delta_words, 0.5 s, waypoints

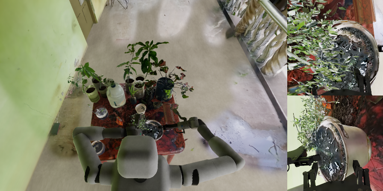R 144 1088 434, -87 49 5, 49 85 16, 72. L 24 1098 405, 41 85 35, 90 -43 -2, 72. Camera 1263, 0 82 57, 100 0 0

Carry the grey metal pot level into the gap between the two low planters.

R left 95 up 21 cw 2 tipleft 4 L left 61 up 18 away 19 tipaway 2 cw 5 tipright 3
